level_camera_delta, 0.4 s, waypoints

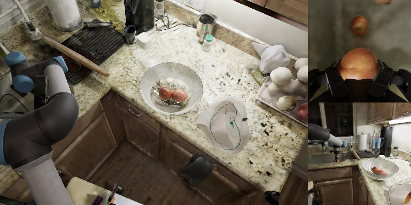R -577 1058 640, 8 99 -15, -79 15 60, 65. Camera 1010, 0 86 51, 100 0 0

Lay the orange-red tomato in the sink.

R513648478500500500499
